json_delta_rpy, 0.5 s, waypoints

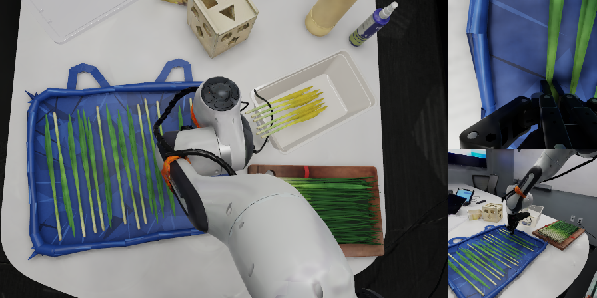R 622 127 17, 0 0 -100, -15 99 0, 7. Camera 435 198 853, 17 -15 -97, -1 -99 15

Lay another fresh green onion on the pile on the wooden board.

{"arm": {"position": {"x": -2.3, "y": -2.5, "z": 27.7}, "grip": 0.00}}
